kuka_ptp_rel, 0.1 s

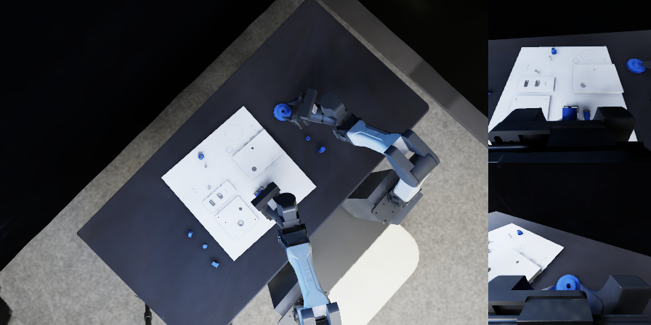R joints -5 110 52 31 -26 -13, 478 -223 48, 83 37 -41, 41 -91 0, 50. L joints -36 94 53 -8 -21 -21, 342 59 63, 71 -7 -70, -11 -99 -1, 29. Camera 402 99 1428, 5 -6 -100, -75 -66 0

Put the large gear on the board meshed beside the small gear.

R: PTP_REL {A1 0.11, A2 0.71, A3 0.37, A4 0.32, A5 0.10, A6 -0.04}
R: GRIP(49.7)
L: PTP_REL {A1 -0.08, A2 0.17, A3 -0.18, A4 0.16, A5 -0.23, A6 -0.28}
L: GRIP(18.7)
